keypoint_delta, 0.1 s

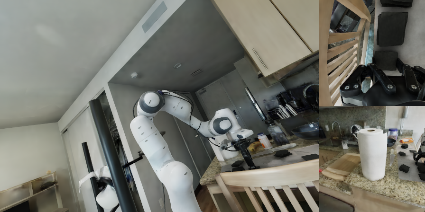R 401 335 744, 0 100 -1, 54 1 84, 54. Camera 346, 9 -22 97, 93 38 0

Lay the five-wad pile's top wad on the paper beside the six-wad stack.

R502498500504501511493500493
